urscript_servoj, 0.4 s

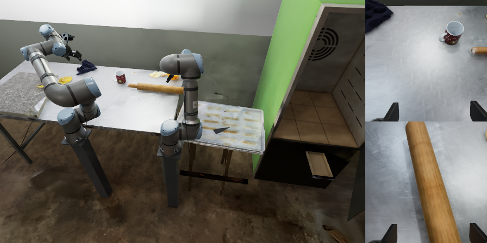R joints -78 -111 -101 -47 118 -61, 613 -223 148, 7 50 -86, 97 -23 -6, 88. L joints -45 -53 -111 -86 69 42, 375 408 413, 47 -3 -88, 0 -100 3, 88. Camera -925 -577 1210, 70 11 -71, 15 -99 0
servoj([-1.3538, -1.9350, -1.7693, -0.8194, 2.0621, -1.0705]) # right
rq_move(0) # right
servoj([-0.7777, -0.9330, -1.9394, -1.5020, 1.2128, 0.7250]) # left
rq_move(0) # left

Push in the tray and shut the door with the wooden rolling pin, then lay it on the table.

servoj([-1.3738, -2.1209, -1.7319, -0.7136, 2.1837, -1.3235]) # right
